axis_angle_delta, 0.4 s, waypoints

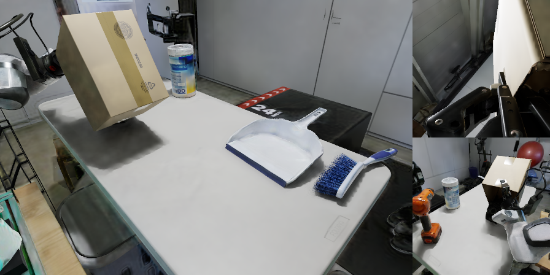R 431 285 281, 57 -68 46, 0 -57 -82, 5. Camera 145 -598 437, 57 63 -53, 73 -68 -3

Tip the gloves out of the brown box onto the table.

position: 0.9 -3.9 0.6; rotation: -0.99 -0.11 0.06 9.1; gripper: 0.0
